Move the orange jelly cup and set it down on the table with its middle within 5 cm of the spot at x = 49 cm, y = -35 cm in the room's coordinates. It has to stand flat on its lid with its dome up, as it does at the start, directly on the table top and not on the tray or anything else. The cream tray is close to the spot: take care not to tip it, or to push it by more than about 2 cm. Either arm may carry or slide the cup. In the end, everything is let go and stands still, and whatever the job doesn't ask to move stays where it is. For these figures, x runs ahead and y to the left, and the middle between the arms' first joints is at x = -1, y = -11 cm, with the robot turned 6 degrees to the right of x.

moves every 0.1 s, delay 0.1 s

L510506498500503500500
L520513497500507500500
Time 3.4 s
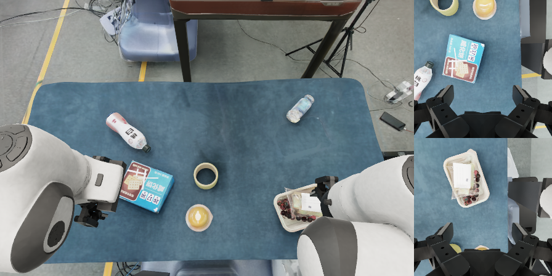C568 R563652263500600498494498400085e554567147 L439651274500600499490499401085e429566157

L539526494500514500500
L555539491500520500500
L566551488500523499500
L569557486499525499500
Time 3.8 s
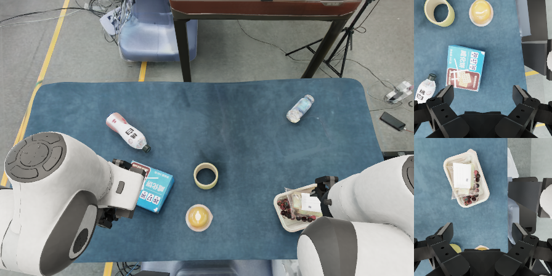C568 R563652263500600498494498400085e554567147 L450656274499600500477500403085e427566159

L567560486499525499500
L564561487499525499500
L560564489498525499500
L558567489498525499500
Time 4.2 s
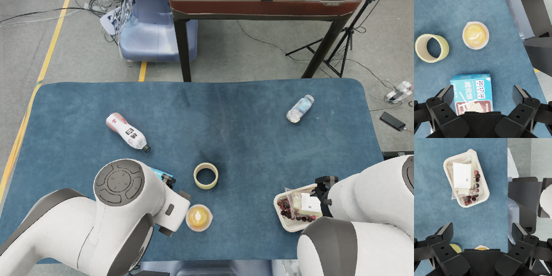C568 R563652263500600498494498400085e554567147 L470671270499600502453501412085e427562168

L552572490498525499500
L548576491497524500500
L536572492497517500500
L527567495497510500500
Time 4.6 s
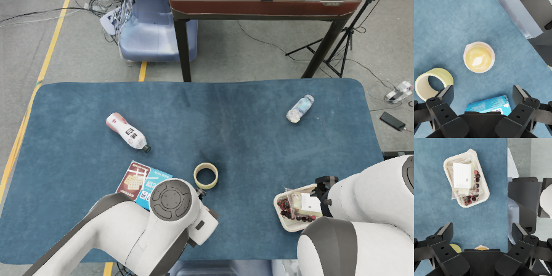C568 R563652263500600498494498400085e554567147 L485690268500600502433502426085e434559186

L516554498497505500500
L510543500498502500500
L506528502
L504516503
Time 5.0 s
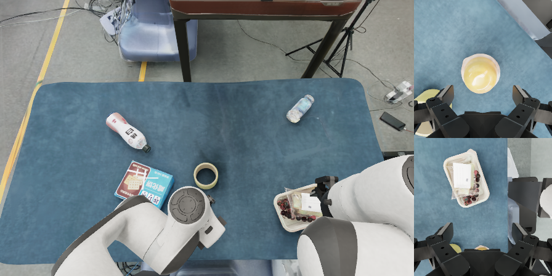C568 R563652263500600498494498400085e554567147 L490705266500600500428500431085e442559202

L502508503
L501504503
L500503503
L500503502
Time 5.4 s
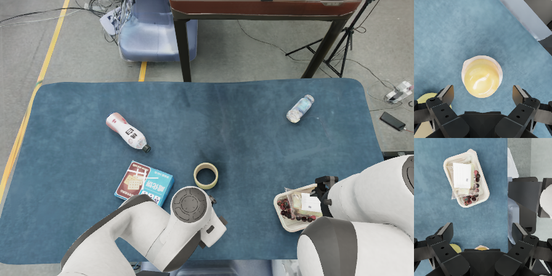C568 R563652263500600498494498400085e554567147 L491707266500600500428500431085e443560205

L500503501
L501503500
L501503500
hold
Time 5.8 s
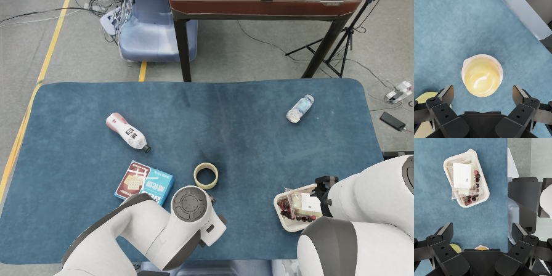C568 R563652263500600498494498400085e554567147 L491708267500600500428500430085e443560206

hold
hold
hold
hold
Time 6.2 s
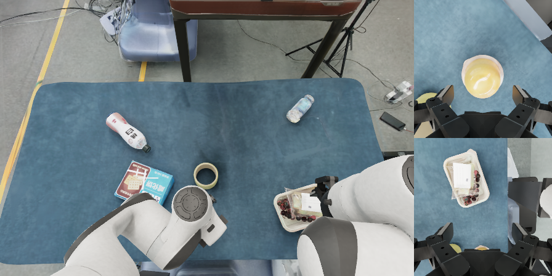C568 R563652263500600498494498400085e554567147 L491708267500600500428500430085e444560207

L499509501
L499520502
L499520501
L499525500
L500524500
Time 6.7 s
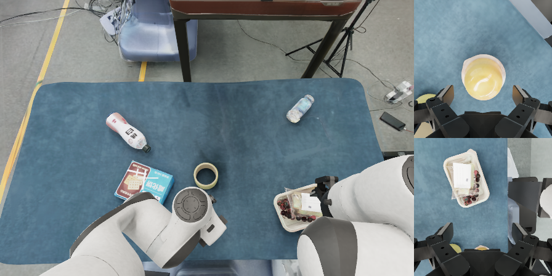C568 R563652263500600498494498400085e554567147 L491712267500600501428500430085e445561211

L500523502
L500520503
L499515503
L499512503
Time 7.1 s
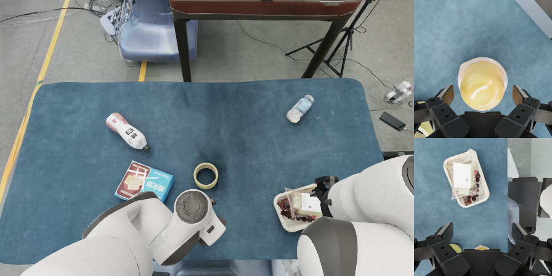C568 R563652263500600498494498400085e554567147 L491718267500600500428500430085e448563217

L499511503
L499510502
L499511502
L500511501
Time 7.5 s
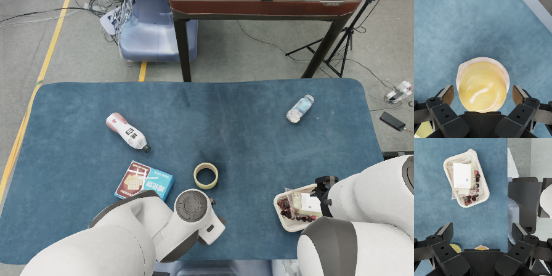C568 R563652263500600498494498400085e554567147 L491721267500600500428500430085e449565221

L500510501
L501507501
L501504501
L500502501
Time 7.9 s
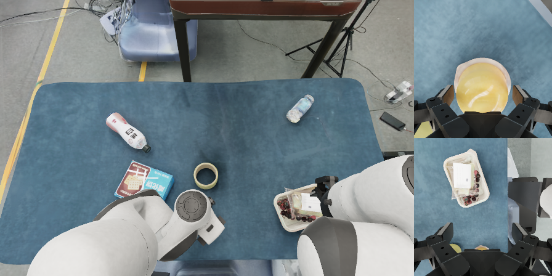C568 R563652263500600498494498400085e554567147 L491723267500600500428500430085e450566224

hold
L500500501500500501460
L500500501500500501460
L500500500500500500460
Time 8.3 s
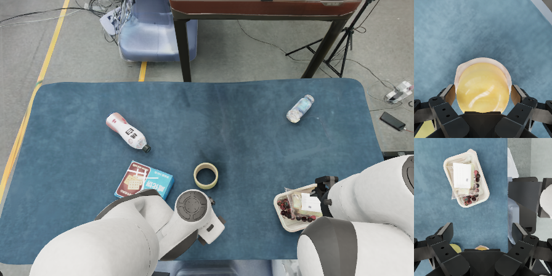C568 R563652263500600498494498400085e554567147 L491723268500600500428500430076e450566224

L500501500500500500460
L499502499499500500460
L498502498499500501460
L498502498499500501460
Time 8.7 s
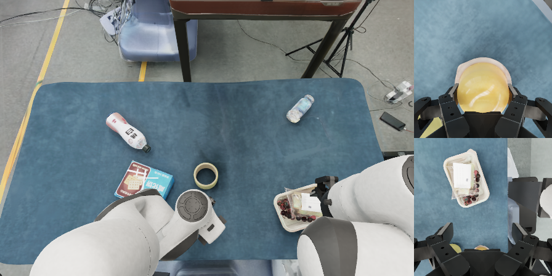C568 R563652263500600498494498400085e554567147 L491723268500600500428500430063e450566223

L498502498
L498502498
L498502498
L498502498
L498502498
L498502498
L498502498
L498502498
L498502498
L498502498
L498502498
L498502498
L500494498
L501487498
L515477496
L528468495
L550469500
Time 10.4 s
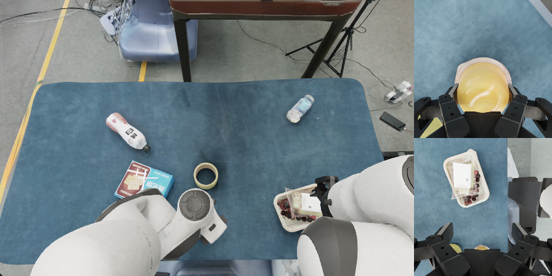C568 R563652263500600498494498400085e554567147 L493722267499600499429499430063e451566223

L565472506
L571479522
L572486535
L567493550
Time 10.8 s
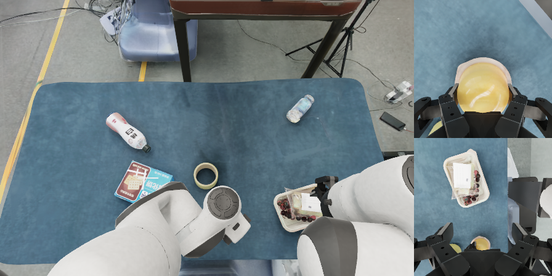C568 R563652263500600498494498400085e554567147 L510716269500600500428500431063e454567222

L563498560
L559500566
L558500570
L557499570
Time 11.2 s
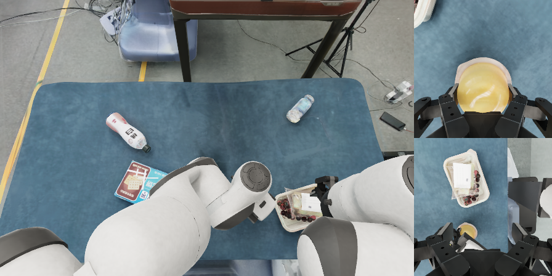C568 R563652263500600498494498400085e554567147 L527715284500600500428500430063e461574231

L558498569
L553498562
L549499556
L540502546
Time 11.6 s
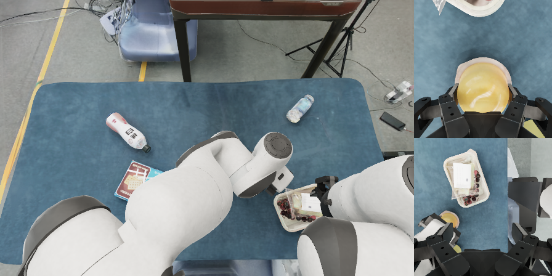C568 R563652263500600498494498400085e554567147 L541717302499600499430499429063e468585241

L534503538
L525505528
L519505521
L513503515
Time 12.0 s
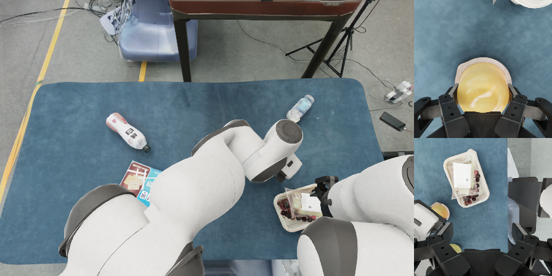C568 R563652263500600498494498400085e554567147 L548722312499600499430499429063e473595247

L510500511
L507501508
L505503506
L504503505
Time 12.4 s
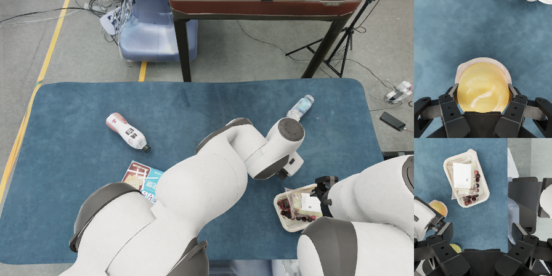C568 R563652263500600498494498400085e554567147 L550723314499600500430499429063e475598248

L504503504
L504503504
L503503504
L503503504
L503503504
L503503504
L503503504
L503503504500503500522
L503503504500503500522
L503502504500502499522
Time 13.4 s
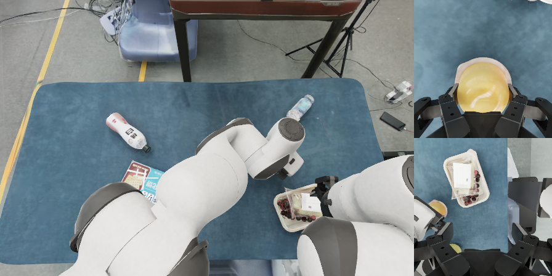C568 R563652263500600498494498400085e554567147 L550723314499600500430499429067e475598248

L504499504500502499514
L505485505
L505473505
L504455503
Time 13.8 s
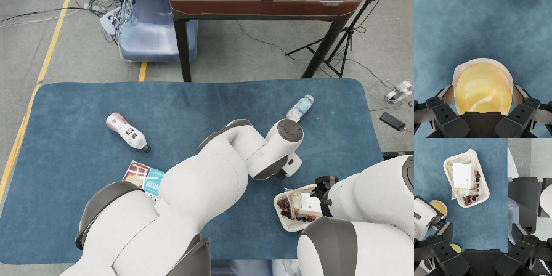C568 R563652263500600498494498400085e554567147 L551725315499600499429499430085e475599249

L502441500
L500428497
L499420495
L498426493
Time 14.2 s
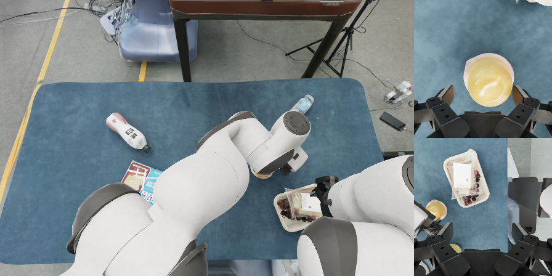C568 R563652263500600498494498400085e554567147 L552715317499600501429500430085e474596247

L496436491
L496457490
L495473490497500499500
L496485489497500499500
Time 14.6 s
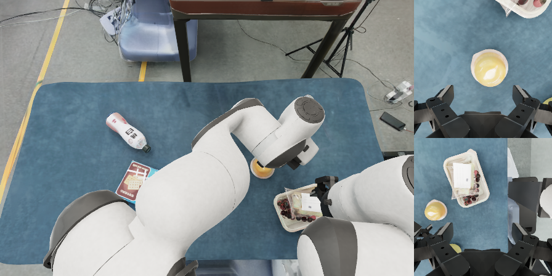C568 R563652263500600498494498400085e554567147 L552700317498600503428501430085e471589243

L496489489497500498500
L497489490497500498500
L497489490497500498500
L496489491
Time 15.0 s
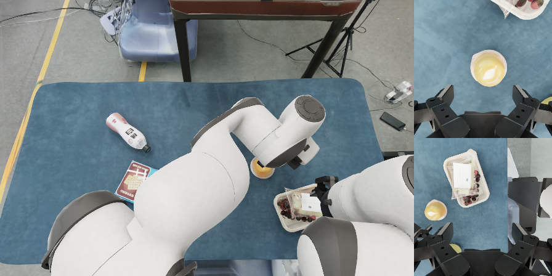C568 R563652263500600498494498400085e554567147 L552699317499600501429500430085e471588243

L495490493
L495492495
L497495497
L498499498
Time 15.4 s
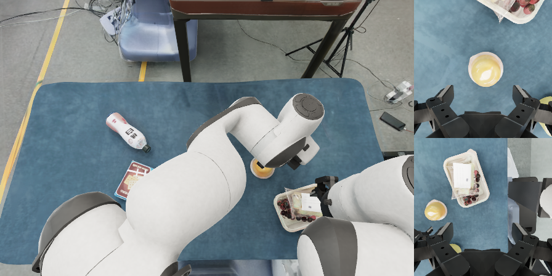C568 R563652263500600498494498400085e554567147 L551696315500600500428500430085e469586242

hold
L501503501
L502502502
L502501502
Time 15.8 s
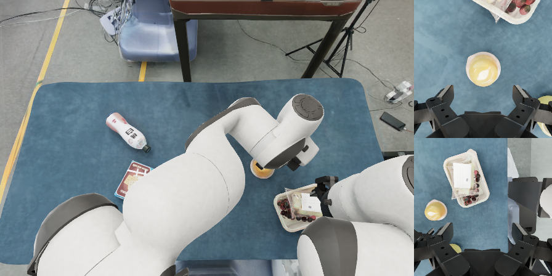C568 R563652263500600498494498400085e554567147 L551696314500600500428499430085e469586242

L502501503
L502501503
L502501503
L502501503
L503501502
L503501502
L503501502
L503501502
L503501502
L502501502
L502502502
L502502501
L501502501
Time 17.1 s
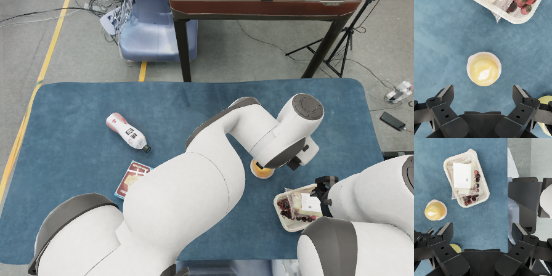C568 R563652263500600498494498400085e554567147 L551696315500600500428500430085e469586242

hold
hold
hold
hold
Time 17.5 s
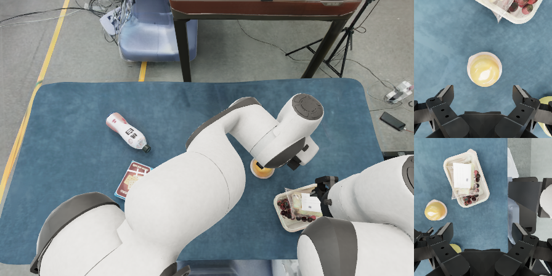C568 R563652263500600498494498400085e554567147 L551697315500600500429500430085e469586242

hold
hold
hold
hold
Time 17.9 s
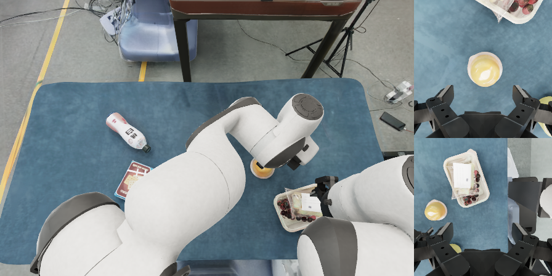C568 R563652263500600498494498400085e554567147 L551697315500600500429500430085e469586242

hold
hold
hold
hold
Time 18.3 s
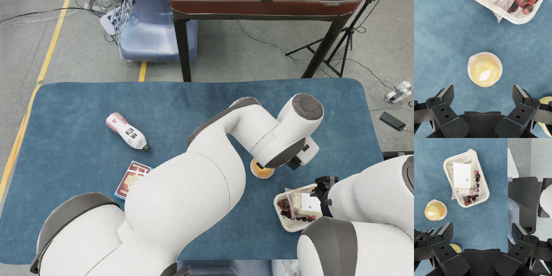C568 R563652263500600498494498400085e554567147 L551697315500600500428500430085e469586242

hold
hold
hold
hold
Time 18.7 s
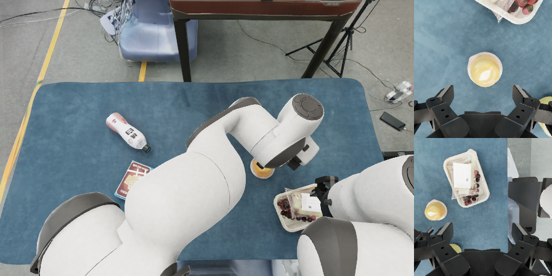C568 R563652263500600498494498400085e554567147 L551697315500600500428500430085e469586242

done
